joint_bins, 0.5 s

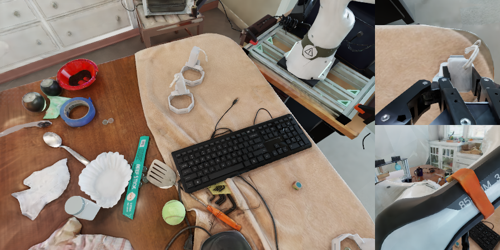R joints 32 45 10 -78 9 103 56, 457 463 110, -42 1 -91, 30 94 -13, 28. Camera 772 128 638, -32 -34 -88, -74 67 1

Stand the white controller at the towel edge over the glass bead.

128 126 128 129 128 125 128 168
